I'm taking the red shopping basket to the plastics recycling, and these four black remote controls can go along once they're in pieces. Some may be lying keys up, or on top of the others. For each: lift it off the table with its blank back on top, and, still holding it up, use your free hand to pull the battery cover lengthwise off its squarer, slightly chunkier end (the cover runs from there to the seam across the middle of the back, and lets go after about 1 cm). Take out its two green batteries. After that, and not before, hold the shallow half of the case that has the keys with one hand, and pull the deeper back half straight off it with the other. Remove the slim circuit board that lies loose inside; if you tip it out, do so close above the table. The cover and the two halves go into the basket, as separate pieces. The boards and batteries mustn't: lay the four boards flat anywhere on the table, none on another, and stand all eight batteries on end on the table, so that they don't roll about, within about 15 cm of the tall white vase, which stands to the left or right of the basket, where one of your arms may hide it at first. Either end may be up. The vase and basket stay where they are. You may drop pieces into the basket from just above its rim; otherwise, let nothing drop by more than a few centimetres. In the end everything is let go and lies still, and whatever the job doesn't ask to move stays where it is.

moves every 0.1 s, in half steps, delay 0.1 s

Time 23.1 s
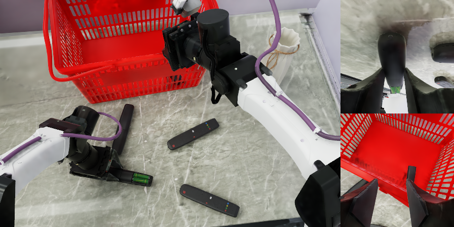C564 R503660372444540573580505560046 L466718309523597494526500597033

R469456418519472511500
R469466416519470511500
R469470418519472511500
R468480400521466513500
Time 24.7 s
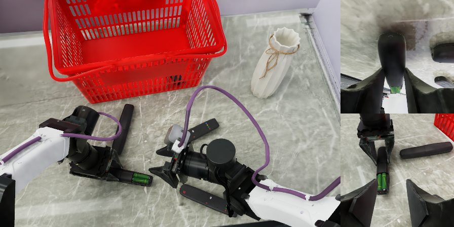C564 R490694309408524531533506594046 L466718309523597494526500597033

R449546477519486515500
R454520495519492517500
R460502504519496515500
R467480508519498515500
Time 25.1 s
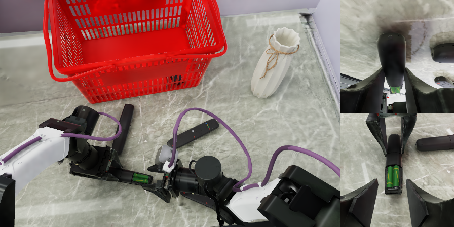C564 R485708304406523524526506596046 L466718309523597494526500597033

R473468510517498515500
R479462509515498513500
R484470507513498511500
R486476505512498507500
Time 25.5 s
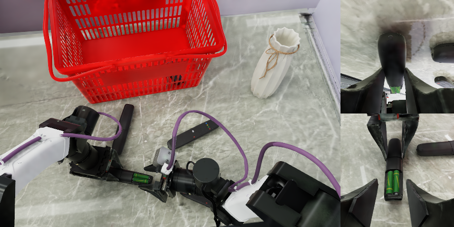C564 R483707304405519524525504597046 L466718309523597494526500597033

R488480505512500507500
R490482503510498505500
R492490500506500504500
R496496500
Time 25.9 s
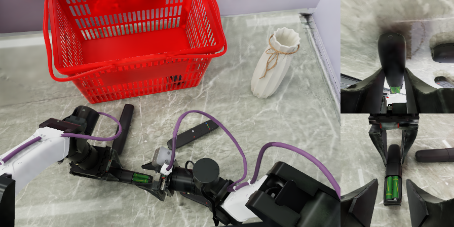C564 R482705305404515524525501597046 L466718309523597494526500597033

hold
hold
hold
hold
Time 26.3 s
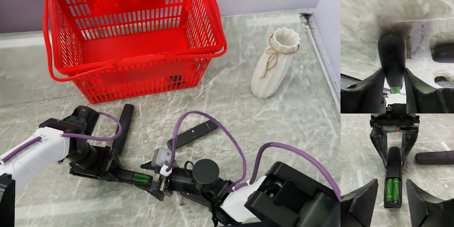C564 R481704305404514524525500597046 L466718309523597494526500597033

R500508502500500500476
R498512502500500500476
R496522502500500502483
R496524502
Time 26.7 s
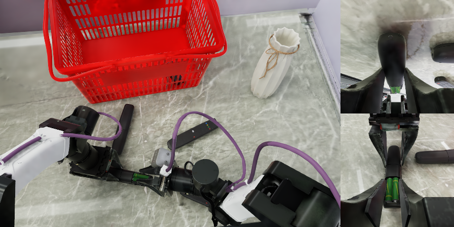C564 R481706305404515525525500597022 L466718309523597494526500597033

R498520502
R498514500
R500506500
R500506500
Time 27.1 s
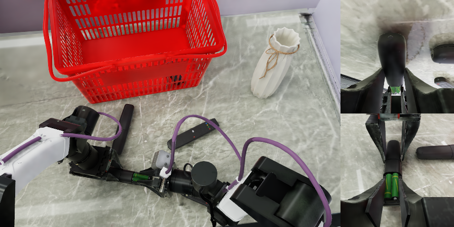C564 R481710305404514525525500597022 L466718309522597494526500597033

R502506500
R502506500 L504498498
R502506498 L504498498
R502506498 L504498498
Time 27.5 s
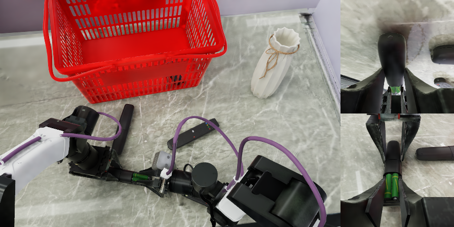C564 R481710305404513525525499597022 L465718309521598494525500597033

R502506498 L504498498
R502506498 L504498498
R502506498 L504498498
R502504498 L504498498
R502504498 L504500498
R502504498 L504500498
R502504498 L504498498
R502504498 L504500498
R502504498
R502504498
R502504500
R502504500
R502504500
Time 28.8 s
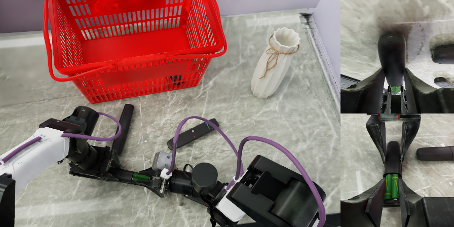C564 R481710305404513525525499597022 L466718309522597494525500597033

R502504500
R502504500
R502504500
R502504500
R502504500
R502504500
R502504500
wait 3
R502502500500500500478
R502500500500500500478
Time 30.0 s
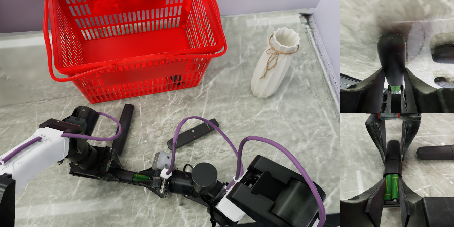C564 R481710305404513524525500597021 L466718309523597494525500597033

R502500500500500500481
R500500498500500500481
R500500498500500500481
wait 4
R500492500
R500484500 L498504502
R498474502 L498504502
R498466502 L500506500
R496460502 L500508500
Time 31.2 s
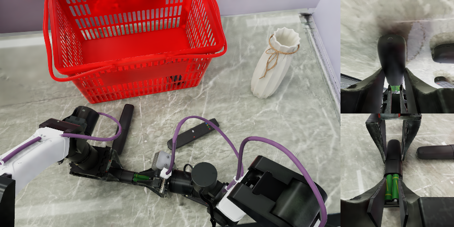C564 R481710305404514524525500597019 L466718309523597494526500597033

R494452504 L498510502
R494454504504500506490 L496512504
R492456506506500508490 L494512504
R490458505508498508490 L492512506
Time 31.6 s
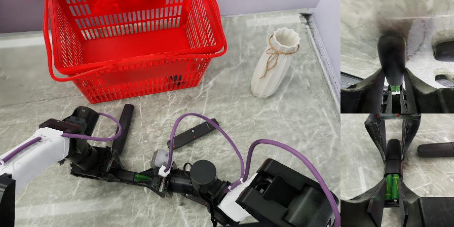C564 R481710304405518524525502597019 L467718308525597493526500597033

R490458505507498510490 L492512506502500506490
R490458505507500510490 L492512506502500506490
R490456507507500510490 L492512506502500506490
R490458507507500510490 L492512506502500506490
R490460507507500510490 L492512504
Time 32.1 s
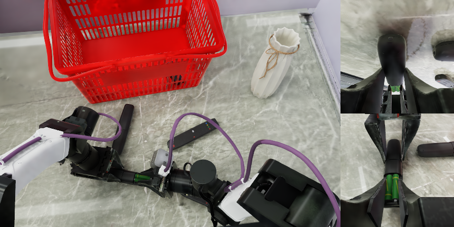C564 R481709305405518525525502597019 L467718308526596493526500597033

R490462507507500510490 L492512502
R490464505507498510490 L492510502500500506490
R490466505507498510490 L490510501500498506490
R490464505507498510490 L490510501500498506490
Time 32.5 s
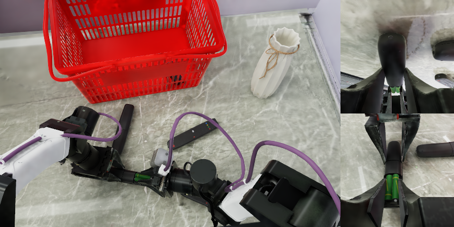C564 R482709305405519525526502597019 L468718309526596494526499597033

R490460505507498510490 L490512501500500506490
R488456505507498510490 L492512502500500506490
R488456505508498508490 L490514501500500506490
R496484500 L494510500
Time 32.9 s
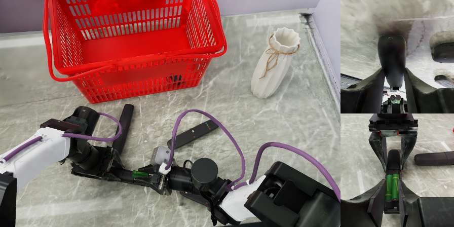C564 R480700306404510525525499597019 L467719309525597494526499597033

R506536492491500487490 L496504496
R511564489485500481490 L498500494
R513570489485500479490 L498498492
R513570491485500479490 L500498492
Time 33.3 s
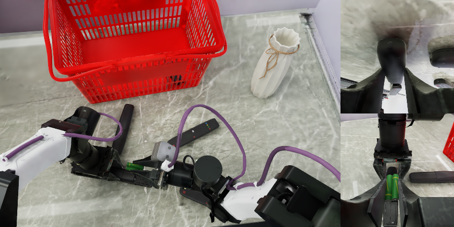C564 R478693307403503526525496597019 L466720310523597495526499597033

R513570491485500479490 L500498492
R511570491485500479490 L500498492
R511570489485500479490 L500498494
R511570491485500479490 L500498494
R511564491487500481490 L498498494
R511558491489500483490 L498498494
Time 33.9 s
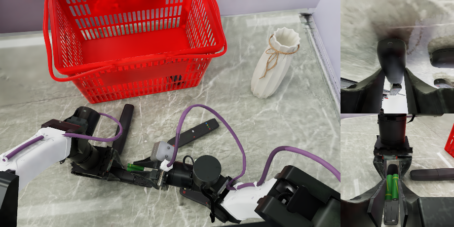C564 R479695307403506525525498597019 L466720310523597495526499597033

R508546492493500488490 L498498496
R506532494496500492490
R504516494
R502504498
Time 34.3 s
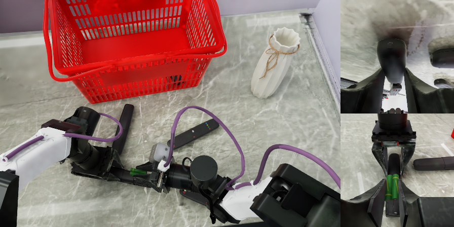C564 R480701306404513525525501597019 L466720310523597495526499597033

hold
R498494500
R498494500
R498494500
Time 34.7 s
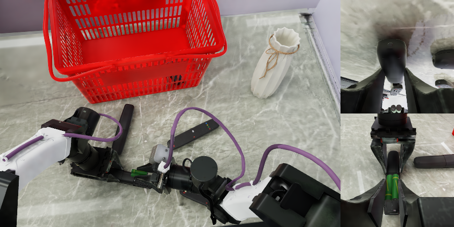C564 R480702306404514525525500597019 L466720309523597493526500597033

R500494500 L502498504
R500494500 L502498504
R500494500 L502498504
R498492502 L502498504
R498492502
R500494502
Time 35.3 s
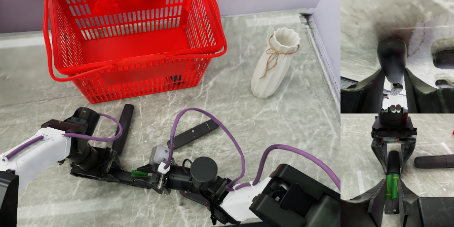C564 R480702305404514525525500597019 L466720309523597493526501597033

R500496502
R500496502
hold
hold
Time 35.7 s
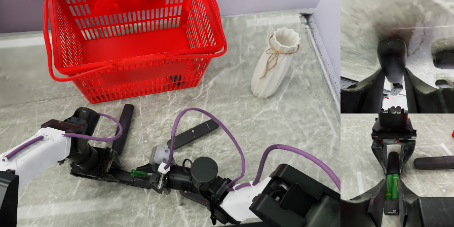C564 R480701305404513525525500597019 L466720309523597493526501597033

hold
R514476499500500500505
R526454496
R568448508507510480500
R601448520514516463500
R630480538520524441500 L502500500502500506490
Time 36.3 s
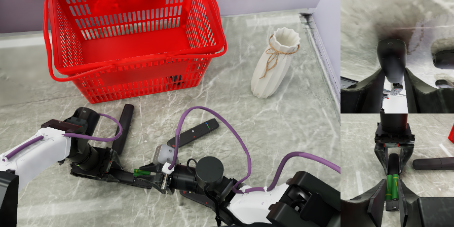C564 R484694305404513526526496596019 L466720309523597493526501597033

R644526545519528423500 L502500500503500510490
R652574543510526406500 L502500500505498514490
R658588543504522398500 L502500502507498518490
R660570545504514396500 L502498502507498520490
